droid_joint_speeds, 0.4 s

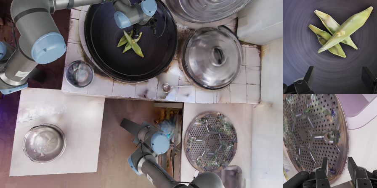R joints -197 -104 -127 -41 132 -5, -86 -904 380, 65 -15 -74, -72 19 -67, 35. L joints -123 -124 -76 -69 90 26, 518 -24 433, 1 0 -100, -86 -50 -1, 75. Camera 3 2 1551, 17 -23 -96, 47 -83 28

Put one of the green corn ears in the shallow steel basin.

[-0.04, 0.11, 0.07, -0.21, 0.00, -0.05, 0.60, 0.00, 0.00, 0.00, 0.00, 0.00, 0.00, 0.14]
